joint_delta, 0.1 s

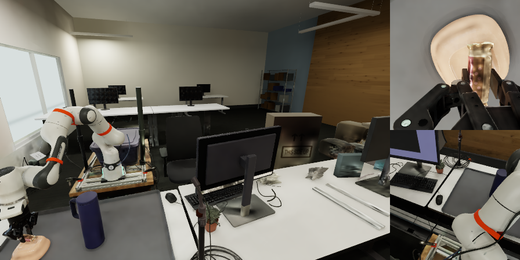R joints -29 33 2 -103 -1 136 -90, 582 -303 87, -1 0 -100, -91 42 1, 28. Camera 1455 274 813, -92 26 -28, 27 96 0

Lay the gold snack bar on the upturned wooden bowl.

R499497501494502502500484
